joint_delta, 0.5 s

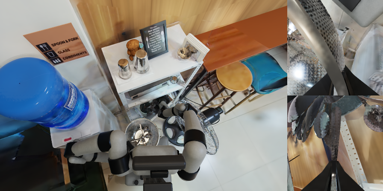R joints -56 5 -126 -62 -19 59 -14, 497 -142 -492, 80 -23 -56, 45 84 30, 6. L joints -20 69 -110 -115 -77 42 -16, 95 155 -544, 35 -21 -91, -53 76 -38, 12. Camera 36 56 680, 36 -2 -93, -3 -100 1

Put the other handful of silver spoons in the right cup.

R510462463644315284430494 L499498500500498500500488
